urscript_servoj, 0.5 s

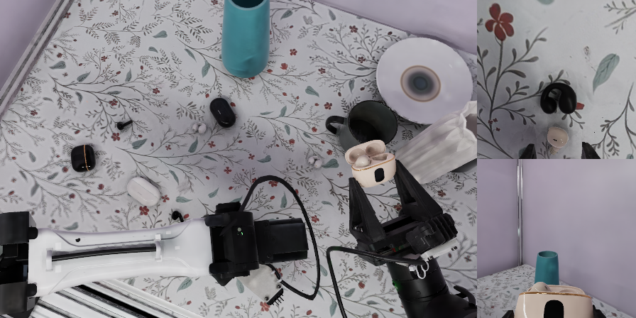R joints 32 87 35 65 -11 1, 351 -134 282, 70 67 22, 69 -73 4, 54. L joints -61 134 111 -68 1 53, 213 5 34, 0 1 -100, -90 43 0, 33. Camera 185 -14 757, 25 10 -96, 37 -93 0
servoj([0.5669, 1.5267, 0.6151, 1.1361, -0.1907, 0.0156]) # right
rq_move(108) # right
servoj([-1.0707, 2.3309, 1.9404, -1.1909, 0.0092, 0.9318]) # left
rq_move(165) # left

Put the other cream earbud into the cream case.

rq_move(120) # right
servoj([-1.0737, 2.3405, 1.8719, -1.1099, 0.0048, 0.9415]) # left
rq_move(162) # left
